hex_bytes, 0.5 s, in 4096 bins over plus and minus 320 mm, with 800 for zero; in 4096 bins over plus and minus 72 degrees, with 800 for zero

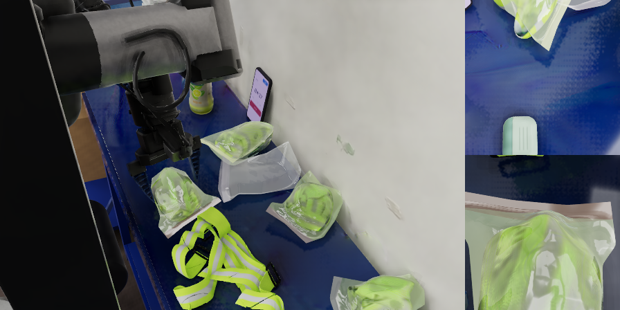R -125 725 722, 20 94 -29, -83 0 -56, 101. L -218 613 978, 64 72 -27, -40 0 -92, 101. Camera 789, 0 66 75, 100 0 0

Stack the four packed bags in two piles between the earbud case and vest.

84180074D803802800000800800800800800800000
